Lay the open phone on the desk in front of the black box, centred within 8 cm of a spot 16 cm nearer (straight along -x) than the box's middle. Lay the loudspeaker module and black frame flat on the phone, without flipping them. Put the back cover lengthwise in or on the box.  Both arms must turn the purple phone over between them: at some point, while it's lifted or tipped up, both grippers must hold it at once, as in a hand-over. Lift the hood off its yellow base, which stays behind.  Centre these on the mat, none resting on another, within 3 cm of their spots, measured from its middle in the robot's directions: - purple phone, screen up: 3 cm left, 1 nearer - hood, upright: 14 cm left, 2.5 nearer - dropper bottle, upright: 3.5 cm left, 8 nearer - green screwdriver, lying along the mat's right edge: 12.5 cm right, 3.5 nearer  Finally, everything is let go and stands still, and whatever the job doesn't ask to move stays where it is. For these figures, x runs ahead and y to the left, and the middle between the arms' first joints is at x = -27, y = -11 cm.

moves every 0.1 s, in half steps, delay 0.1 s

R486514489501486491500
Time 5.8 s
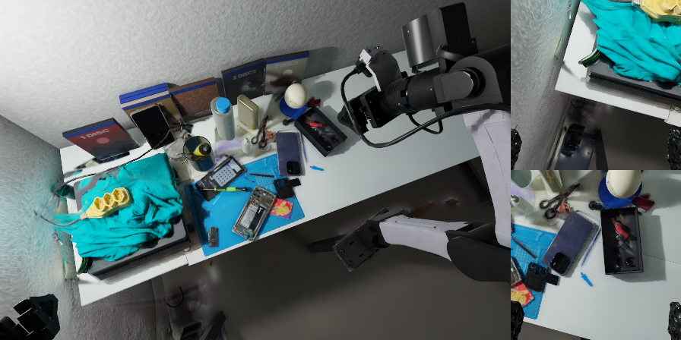C571 R554617326471589536582503557094 L406617227474589537580499559094

R471530475502472485500
R459542464504460479500
R460542465509456475500
R465530469515454476500
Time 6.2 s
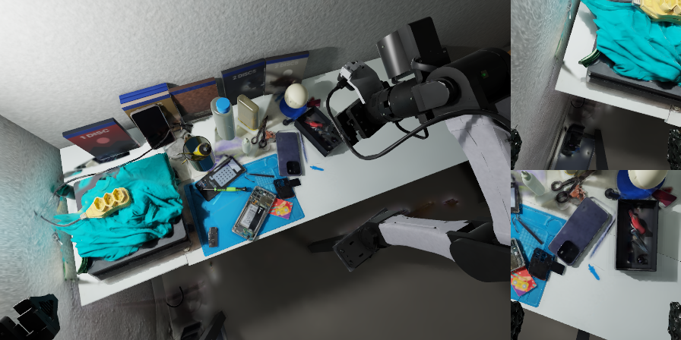C571 R546625320473593526569499573094 L406617227474589537580499559094

R466526471517454477500
R466528471517452477500
R464530470515452476500
R466532471514452478500
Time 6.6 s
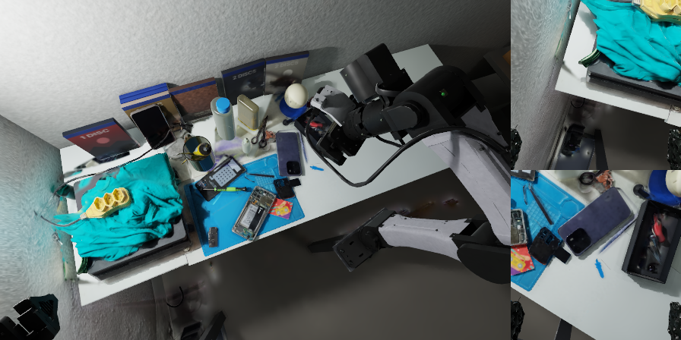C571 R539632314477595522547491588094 L406617227474589537580499559094

R465534473514452478500
R464538475511452479500
R462540474509450478500
R458544476508450479500
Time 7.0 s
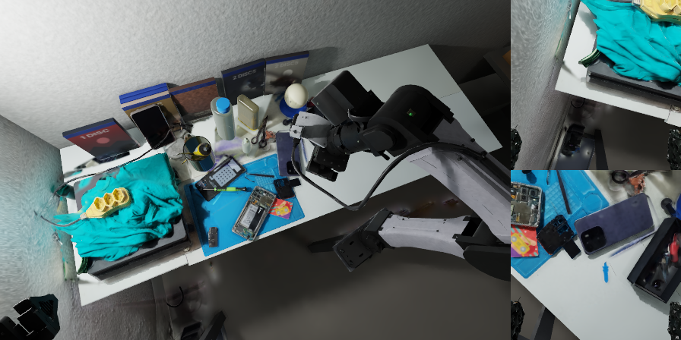C571 R533636308480596520526485596094 L406617227474589537580499559094

R458548476507448478500
R458548473507448478500
R458546473506448480500
R457548471506446480500
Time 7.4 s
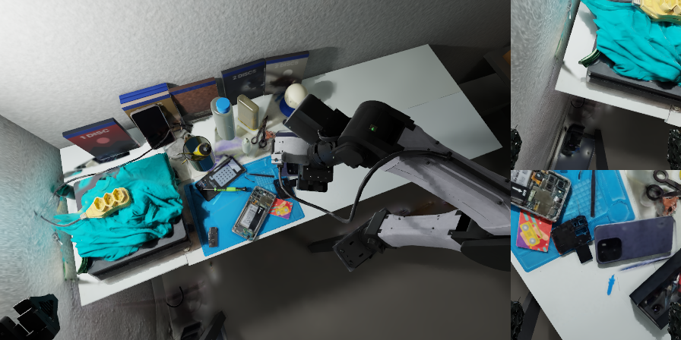C571 R525644303484598515498484599094 L406617227474589537580499559094

R459548472503446481500
R457548471503446481500
R458548469502446482500
R459548467501444484500
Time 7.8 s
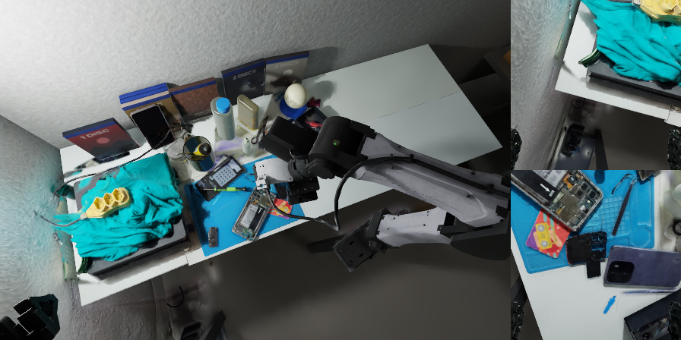C571 R516651297489599511468486594094 L406617227474589537580499559094

R459550467501444484500
R459550464498444485500
R458552462496442483500
R456550461495442485500
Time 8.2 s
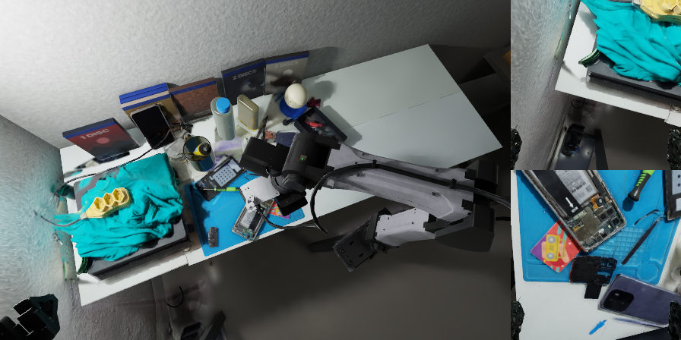C571 R510660291495600508444491582094 L406617227474589537580499559094

R455544459493442489500
R464526470494458494500
R463518472494460498500
R461512473494462498500
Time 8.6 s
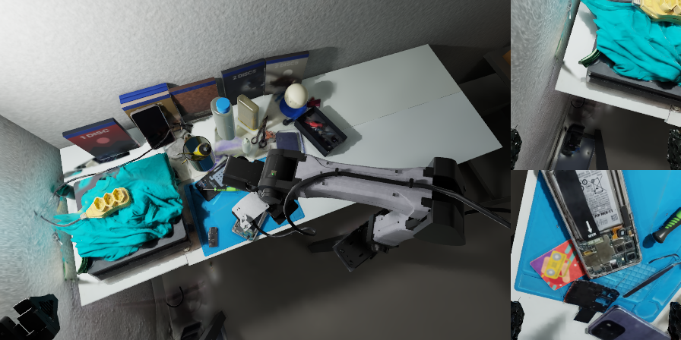C571 R506666288499600506429495570094 L406617227474589537580499559094

R460514470492460497500
R469512474492470497500
R477510476492474497500
R479506477494476498500
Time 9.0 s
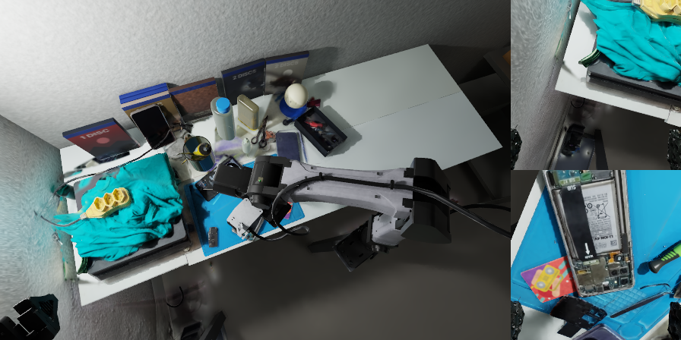C571 R501669285500600504420497560094 L406617227474589537580499559094

R477506476494478498500
R479508477492478497500
R481506478492480497500
R481506481492480497500
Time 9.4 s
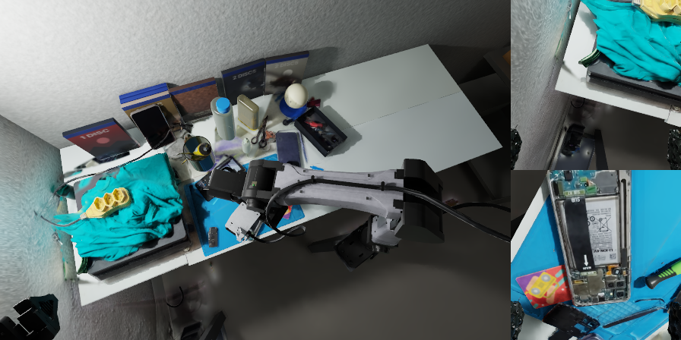C571 R499671283501600503415499552094 L406617227474589537580499559094

R481506478492480497500
R484504480492484497500
R489502484494488498500
R492498486494492498500
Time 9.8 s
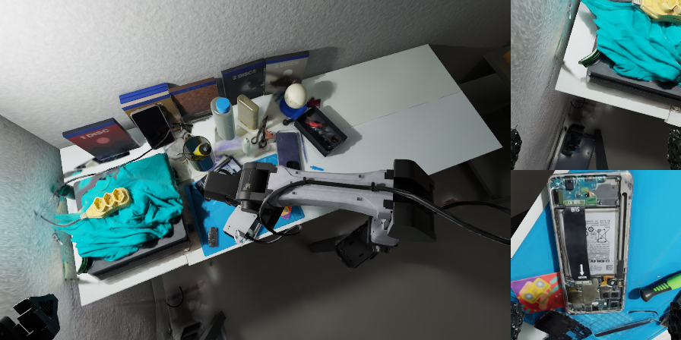C571 R497672283501600502412500548094 L406617227474589537580499559094

R494498487494492498500
R495496485494494498500
R495498485494494498500
R499498487496496500500
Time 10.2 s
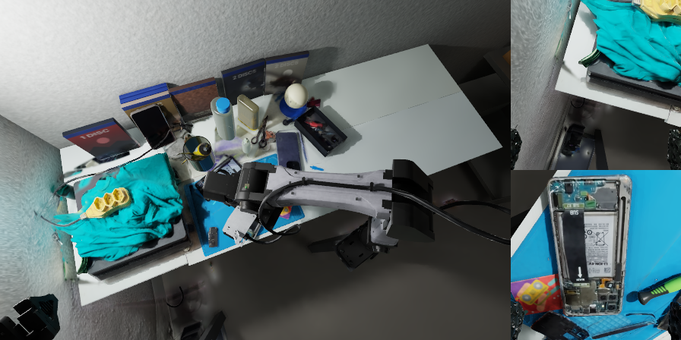C571 R496671282500600501412500547094 L406617227474589537580499559094

R503500492
R507500497
R506500499
R507500500
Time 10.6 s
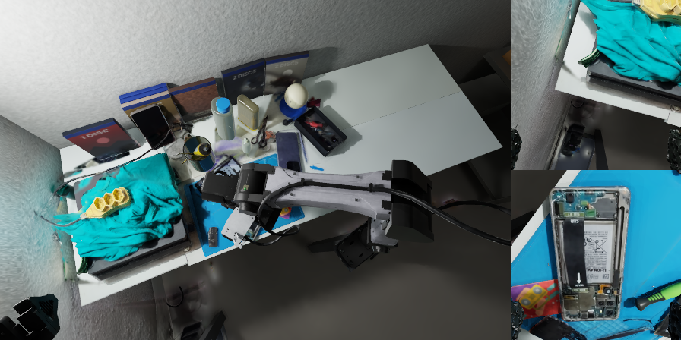C571 R496671281500600500411500546094 L406617227474589537580499559094

R507500500
R507500500
R507500500
R507500500
R504500500
hold
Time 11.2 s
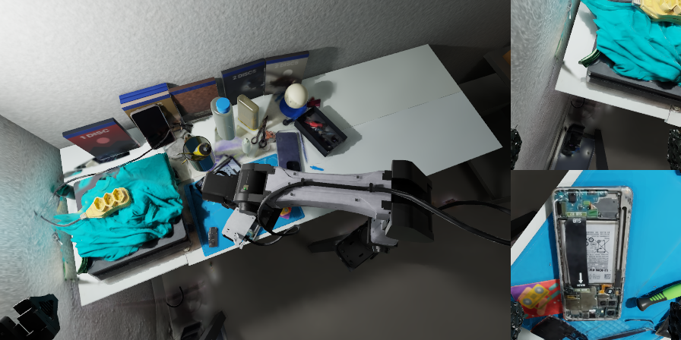C571 R496671281501600500411501545094 L406617227474589537580499559094

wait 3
R501528498
R503556495
R503556495
R495564497
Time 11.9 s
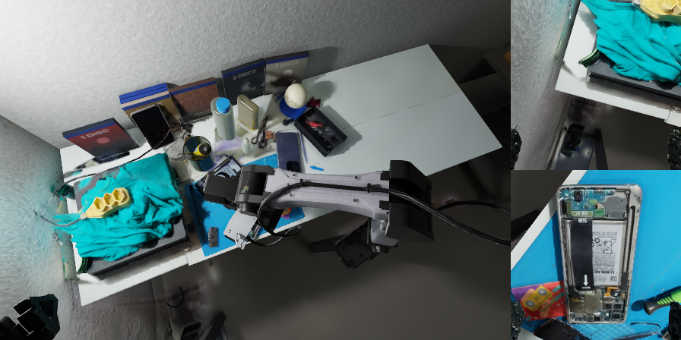C571 R499676280504600499411504545094 L406617227474589537580499559094

R482560498501500506500
R484562499501500506500
R485558498
R487546499501500506500
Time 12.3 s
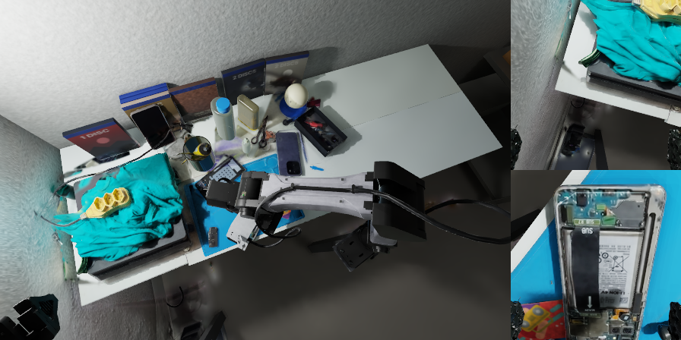C571 R498683280505600499411505545094 L406617227474589537580499559094

R487538499502502508500
R488534500500502507500
R491534499
R489530498
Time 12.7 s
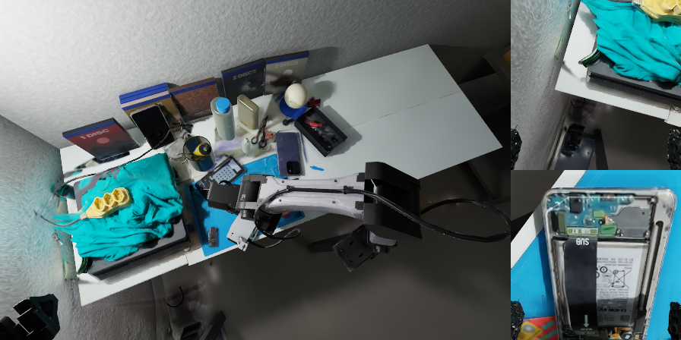C571 R498686280503600499411503545094 L406617227474589537580499559094

R491532499
R494532498
R494532498
R495528497
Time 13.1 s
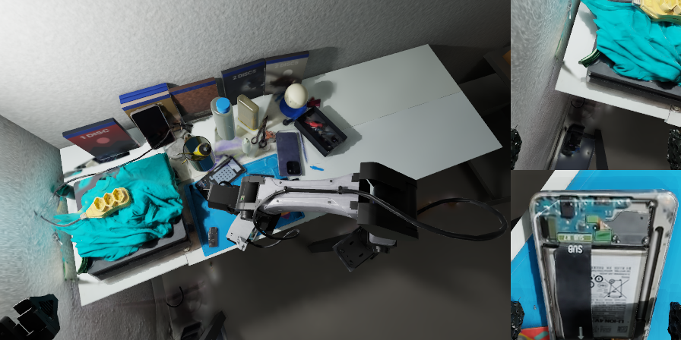C571 R497689280503600500411503545094 L406617227474589537580499559094

R494522498
R497518498
R497516498
R497516498
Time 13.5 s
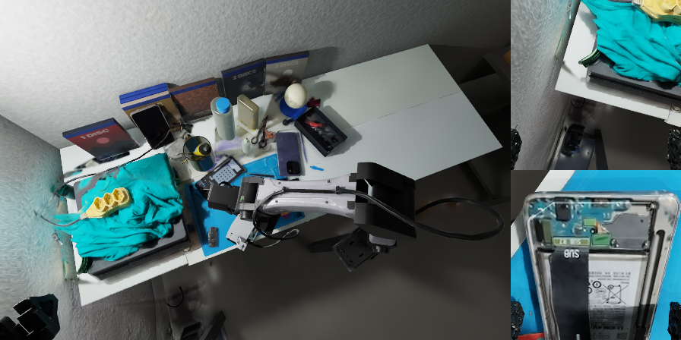C571 R497689280503600500411502545094 L406617227474589537580499559094

R497516498
R497514498
R497510498
R497504498
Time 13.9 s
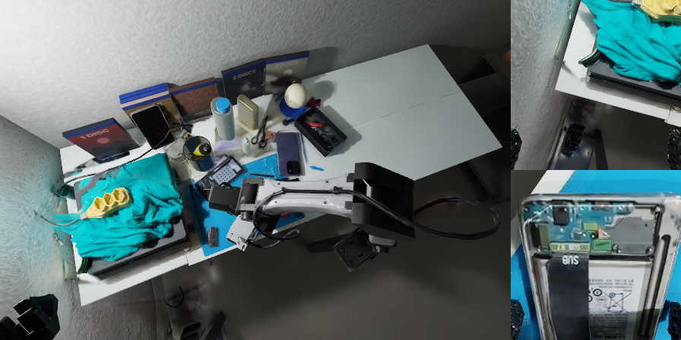C571 R497691280502600499411502545094 L406617227474589537580499559094

R498504499
R499504497502500501460
R501504498502500501460
R500504500502500501460
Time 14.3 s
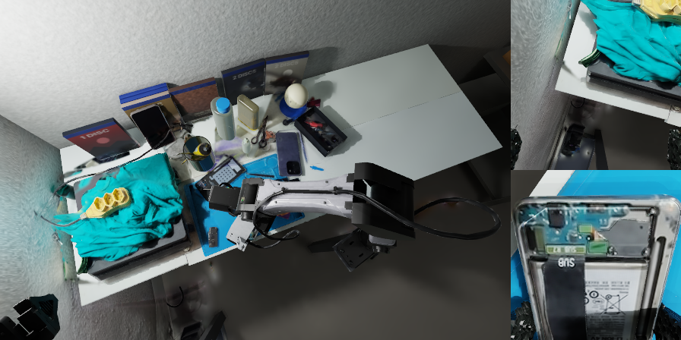C571 R497691280502600499411502545074 L406617227474589537580499559094

R502504501501500498460
R502504501501500498460
R502504501500500500460
hold
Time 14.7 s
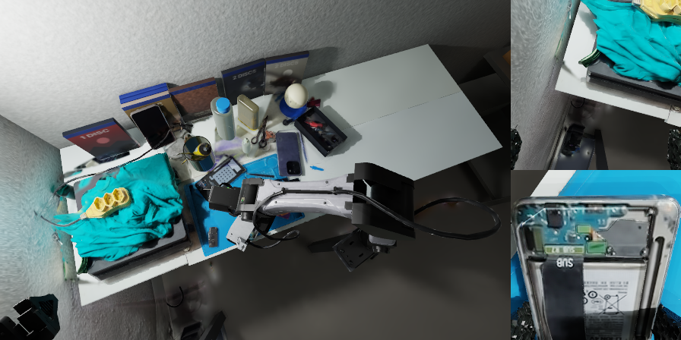C571 R497691280502600499411502545074 L406617227474589537580499559094

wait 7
R503490499
R503474499
R515446507502506501490
R527416513502512501490
R556410524502518501490
R574410533502522501490
R591426543502526501490
R604452542500526496490
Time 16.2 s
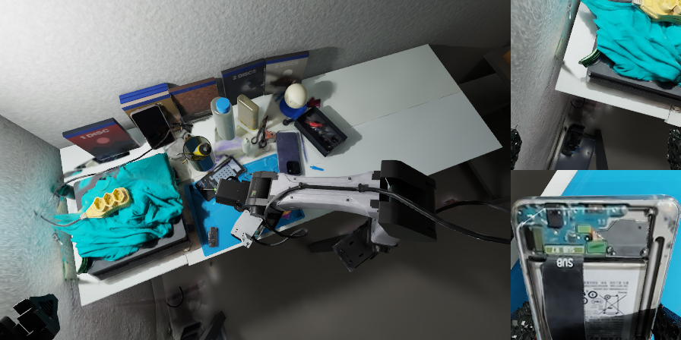C571 R504682283500600499415500553074 L406617227474589537580499559094

R606468539500524496490
R601472538501524498490
R570470528502516501490
R566470527503516502490
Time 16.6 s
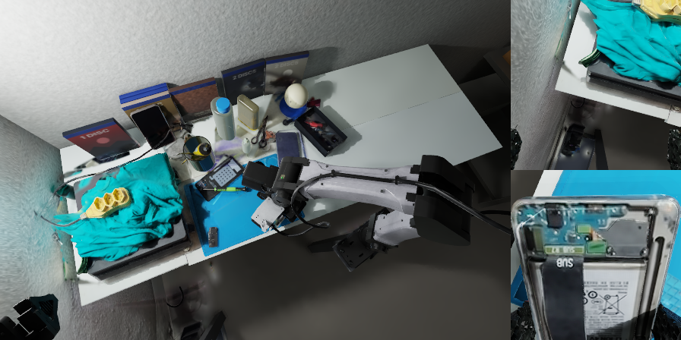C571 R519682289502600498423503564074 L406617227474589537580499559094

R569472529503516502490
R588474537502518501490
R565472532503512502490
R566474527503510502490
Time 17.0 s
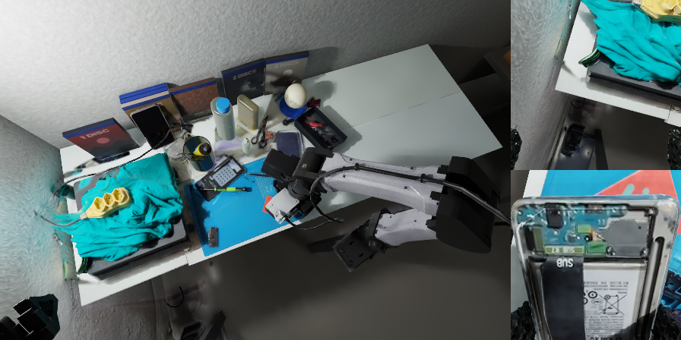C571 R530681295501600498431502572074 L406617227474589537580499559094

R573478527503510499490
R591480532503514499490
R568478524503508499490
R569478522503506499490
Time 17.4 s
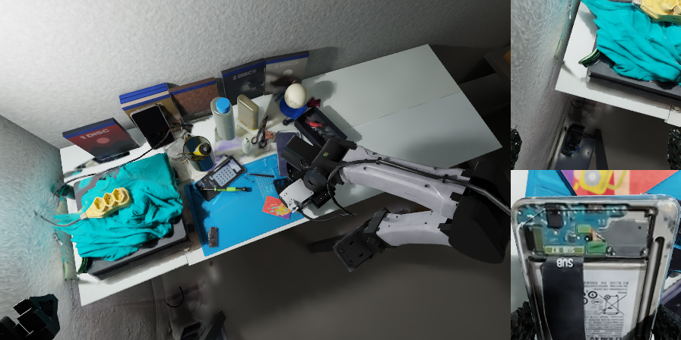C571 R539681299501600499439501579074 L406617227474589537580499559094

R575480524501506498490
R594480531502512497490
R572480517502506497490
R570480513502504497490
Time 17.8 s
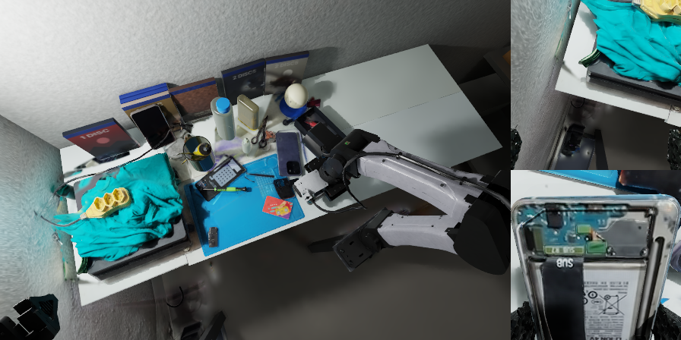C571 R550680305500600499446501584074 L406617227474589537580499559094

R576482518500506496490
R595482525500512496490
R571482514500506496490
R569488511500502496490
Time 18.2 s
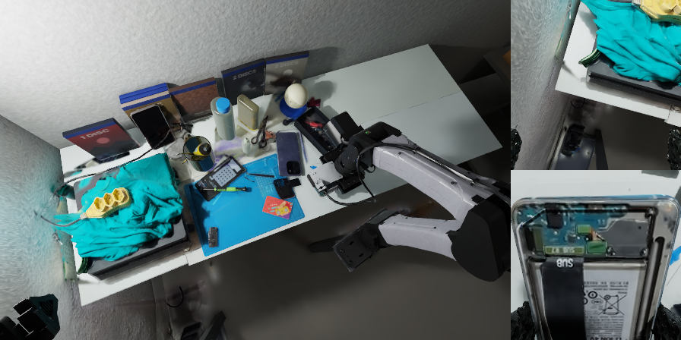C571 R560680310500600499455501589074 L406617227474589537580499559094

R574494511500504496490
R589498521500510496490
R566496516
R545508514504498498490
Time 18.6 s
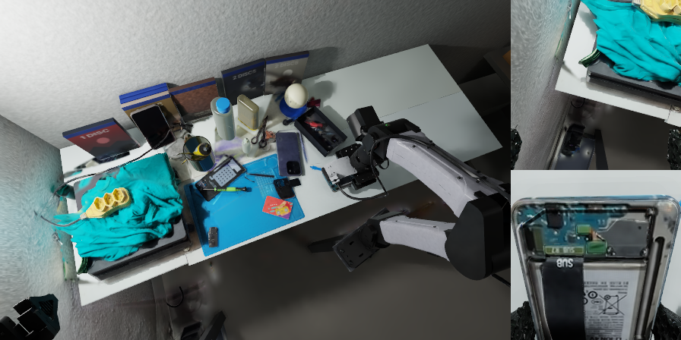C571 R572682312500600498462502593074 L406617227474589537580499559094

R535522512504498498490
R532530513
R530526516504502498490
R519510519507498497490
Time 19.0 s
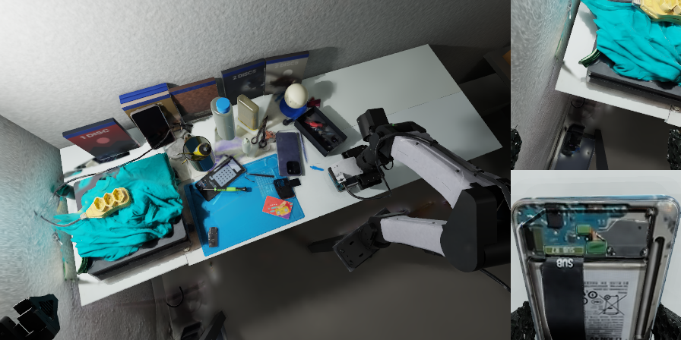C571 R575687312500600496464504593074 L406617227474589537580499559094

R514508516507498497490
R510508511506496499490
R510510506
R510510506
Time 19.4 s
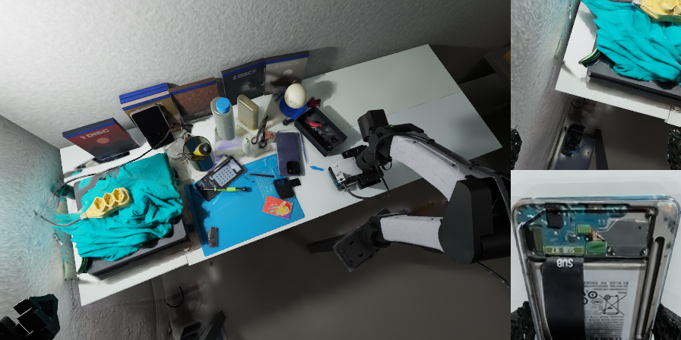C571 R576689313500600497464503593074 L406617227474589537580499559094

R509508508
R509510508
R507510507
R508506503
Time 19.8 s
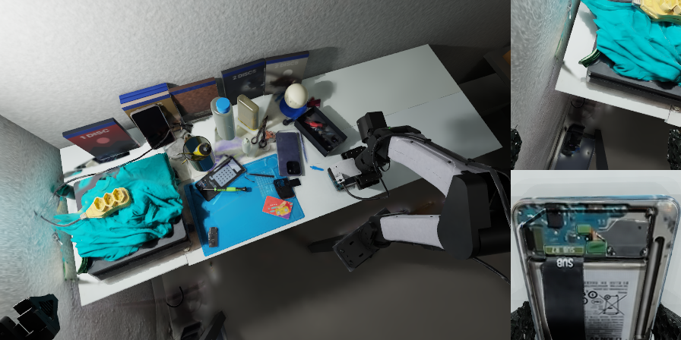C571 R576691314500600498464502593074 L406617227474589537580499559094

R509506501
R507506500
R507506500
R507506500
R507506500
R507506500
R507506500
R507502500501498498514
R507496500501498498513
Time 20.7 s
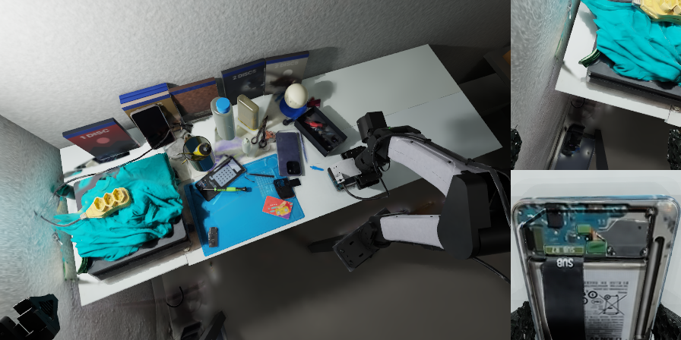C571 R576691314500600498464502593080 L406617227474589537580499559094

R508482498501498498512
R508466498
R502446494499514497500
R495424492499530497500
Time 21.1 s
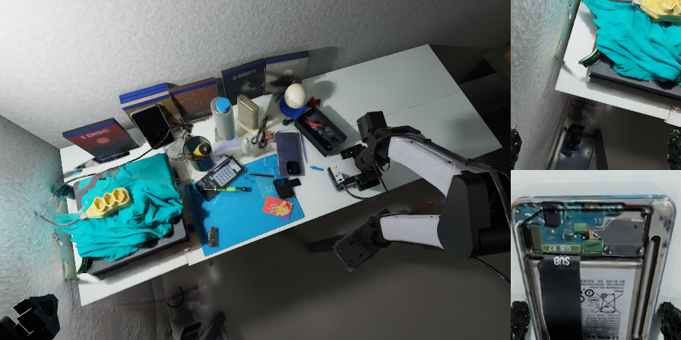C571 R576689314500600498466502594086 L406617227474589537580499559094

R479416492501544498500
R466422483501552498500
R455440469497558498500
R452450467497564498500
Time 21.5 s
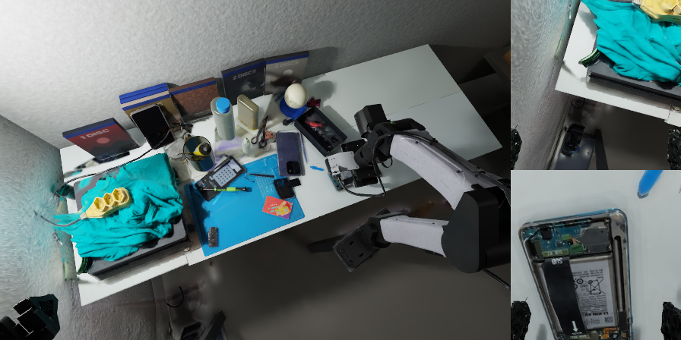C571 R569682313499600499485501599086 L406617227474589537580499559094

R450460471497566498500
R447464476501568498500
R445466479501570498500
R442468483503570499500
